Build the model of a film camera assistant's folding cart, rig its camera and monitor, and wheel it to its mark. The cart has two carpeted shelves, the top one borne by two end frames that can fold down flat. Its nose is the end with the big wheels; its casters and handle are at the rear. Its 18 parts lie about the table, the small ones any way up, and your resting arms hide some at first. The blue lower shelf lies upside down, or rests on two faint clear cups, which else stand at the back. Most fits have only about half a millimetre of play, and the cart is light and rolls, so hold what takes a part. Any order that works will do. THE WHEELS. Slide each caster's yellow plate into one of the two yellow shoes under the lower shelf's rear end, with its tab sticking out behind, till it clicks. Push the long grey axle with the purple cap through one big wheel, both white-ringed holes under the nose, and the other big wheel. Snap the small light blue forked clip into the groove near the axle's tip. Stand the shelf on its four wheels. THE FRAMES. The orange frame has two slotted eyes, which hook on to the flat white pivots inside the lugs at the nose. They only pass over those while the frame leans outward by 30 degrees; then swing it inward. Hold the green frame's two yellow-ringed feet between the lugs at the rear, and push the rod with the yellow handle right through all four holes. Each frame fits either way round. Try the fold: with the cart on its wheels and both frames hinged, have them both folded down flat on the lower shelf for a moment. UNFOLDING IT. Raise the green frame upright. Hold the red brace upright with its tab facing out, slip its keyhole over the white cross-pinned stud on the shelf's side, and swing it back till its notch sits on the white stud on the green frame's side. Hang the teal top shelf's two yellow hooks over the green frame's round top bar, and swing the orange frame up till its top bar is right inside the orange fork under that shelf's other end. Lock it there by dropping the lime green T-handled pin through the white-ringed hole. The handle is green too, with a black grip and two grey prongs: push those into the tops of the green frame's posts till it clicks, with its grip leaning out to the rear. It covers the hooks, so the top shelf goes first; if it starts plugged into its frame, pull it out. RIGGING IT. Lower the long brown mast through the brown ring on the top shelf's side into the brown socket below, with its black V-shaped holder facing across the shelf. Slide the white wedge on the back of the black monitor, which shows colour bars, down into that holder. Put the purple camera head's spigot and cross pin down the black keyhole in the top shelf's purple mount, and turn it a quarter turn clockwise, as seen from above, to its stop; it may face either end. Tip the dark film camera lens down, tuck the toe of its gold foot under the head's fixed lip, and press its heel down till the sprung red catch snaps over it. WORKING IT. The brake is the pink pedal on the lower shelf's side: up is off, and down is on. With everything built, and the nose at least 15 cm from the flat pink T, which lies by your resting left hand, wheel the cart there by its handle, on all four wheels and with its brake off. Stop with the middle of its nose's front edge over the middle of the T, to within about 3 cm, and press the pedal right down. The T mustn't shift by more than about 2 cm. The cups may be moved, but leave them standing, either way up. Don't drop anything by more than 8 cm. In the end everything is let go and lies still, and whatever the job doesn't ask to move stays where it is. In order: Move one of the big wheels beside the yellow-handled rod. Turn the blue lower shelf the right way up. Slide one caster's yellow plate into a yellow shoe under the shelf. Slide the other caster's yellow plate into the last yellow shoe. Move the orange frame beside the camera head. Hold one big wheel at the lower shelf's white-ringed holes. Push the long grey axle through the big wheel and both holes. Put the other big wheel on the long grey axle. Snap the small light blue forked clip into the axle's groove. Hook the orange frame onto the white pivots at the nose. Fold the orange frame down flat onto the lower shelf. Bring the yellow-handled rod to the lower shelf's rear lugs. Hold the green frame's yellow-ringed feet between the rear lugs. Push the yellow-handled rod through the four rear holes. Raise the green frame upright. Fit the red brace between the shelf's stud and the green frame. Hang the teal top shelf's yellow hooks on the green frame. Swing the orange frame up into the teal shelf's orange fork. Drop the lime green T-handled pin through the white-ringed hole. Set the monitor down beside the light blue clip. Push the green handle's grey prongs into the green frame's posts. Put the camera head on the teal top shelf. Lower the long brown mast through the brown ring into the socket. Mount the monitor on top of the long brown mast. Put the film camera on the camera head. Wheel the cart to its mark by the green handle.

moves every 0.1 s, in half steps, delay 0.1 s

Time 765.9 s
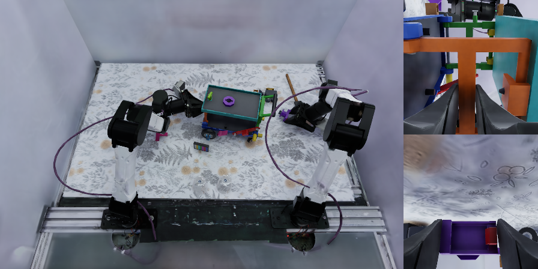C560 R596727401469593518455502411050 L508702401595501531501400501013

R491342505527500494490
R488340503527500492490
R485346500527500494490
R481350498526500496490
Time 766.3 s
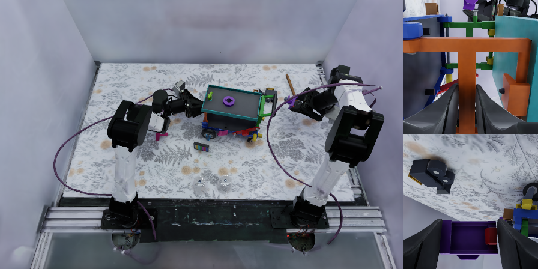C560 R596702402474591533456519412050 L508702401595501531501400501013

R478352499526500496490
R480352502526500496490
R478350501528498495490
R478350501528496495490
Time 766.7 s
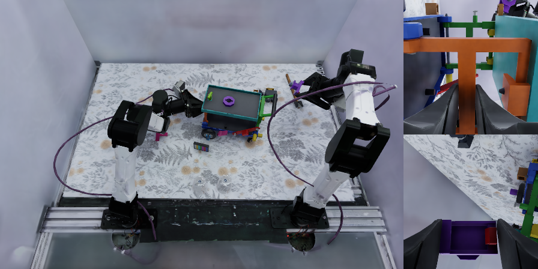C560 R594679402478585547457535417050 L508702401595501531501400501013

R474350500529492493490
R466368498530482491490
R460386498532472488490
R454426495528462486490
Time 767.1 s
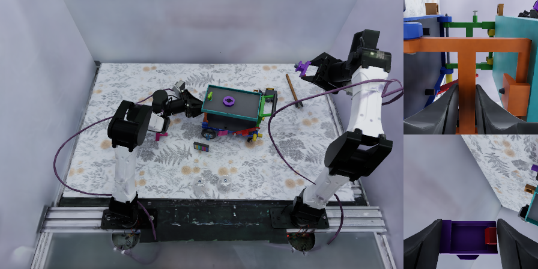C560 R591657403480577560463551422050 L508702401595501531501400501013

R451450498527454483490
R448472499526448481490
R447480501528444481490
R446480503530444480490
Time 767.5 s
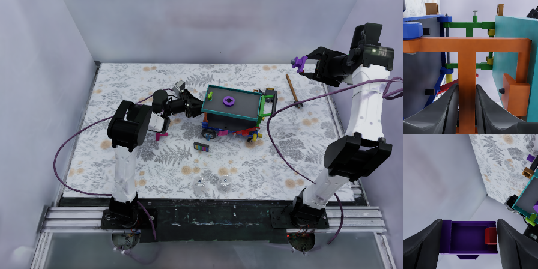C560 R585653402474574562482559422050 L508702401595501531501400501013

R448482504533442479490
R448482508536442478490
R450484509538442477490
R450488511538442477490
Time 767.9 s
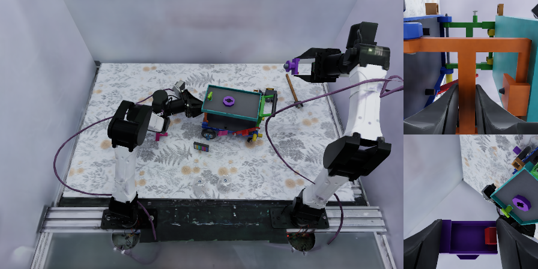C560 R579651400465570563506568427050 L508702401595501531501400501013

R450490511537444479490
R450492509537444479490
R450496509539444480490
R451498512539444480490
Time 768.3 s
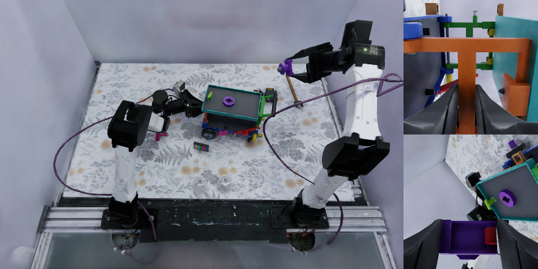C560 R572650400457565563528576441050 L508702401595501531501400501013

R451500512539444480490
R451496512541446481490
R451496512543446482490
R452498514543446482490
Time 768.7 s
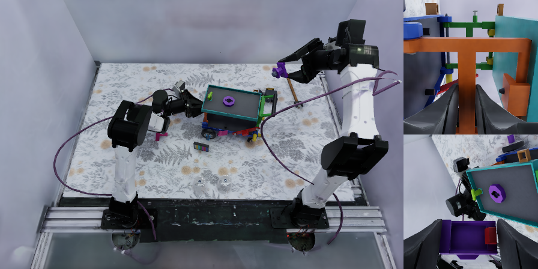C560 R566649398449560562547580462050 L508702401595501531501400501013

R452502514543446482490
R451502513544448484490
R452504514544448484490
R452506514544448484490
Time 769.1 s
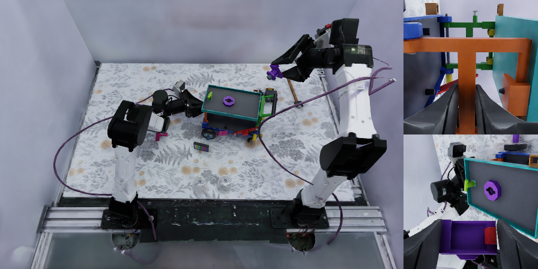C560 R560649397441555559559579486050 L508702401595501531501400501013

R452502514546448485490
R450502515548448486490
R450504515548450486490
R452508516548450486490
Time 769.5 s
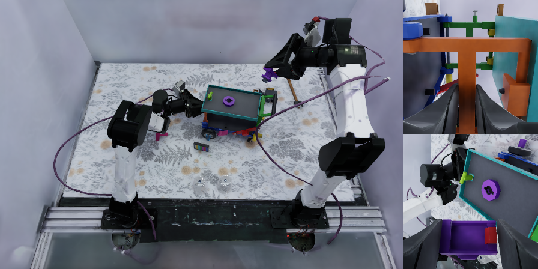C560 R553648396433549555565574514050 L508702401595501531501400501013

R452510516547452488490
R452508516549452488490
R452508516549452488490
R450506515550452489490
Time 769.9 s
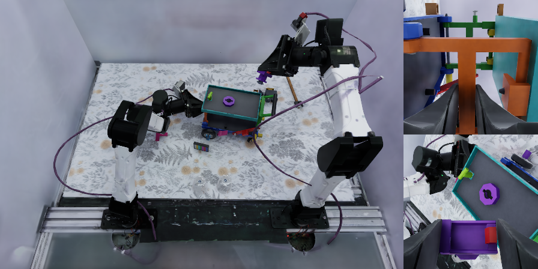C560 R548648395426544550565565540050 L508702401595501531501400501013

R451506513552452492490
R450508515552452492490
R451510513552454492490
R449504513553454493490
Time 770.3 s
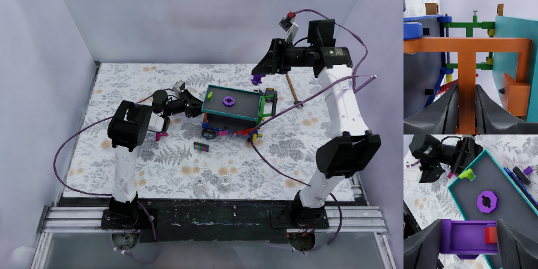C560 R542648395419539544559550564050 L508702401595501531501400501013

R449506513553454494490
R449506513553456494490
R449508513554456497490
R447518512554456497490
